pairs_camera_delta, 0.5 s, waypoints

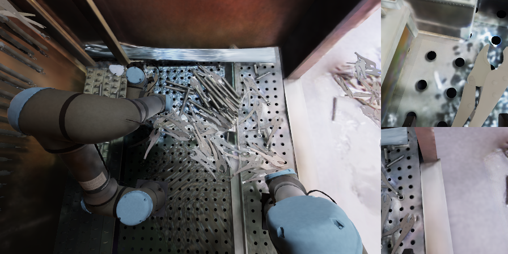R 676 -35 429, 10 -25 96, 99 8 -8, 87. L -296 -274 998, -16 -17 97, 96 -27 11, 78. Camera 985, -4 -24 -97

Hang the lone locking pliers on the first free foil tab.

L: position x=+40 y=+9 z=+7 rotation rx=-0.1 ry=+7.1 rz=+8.5 grip=-1
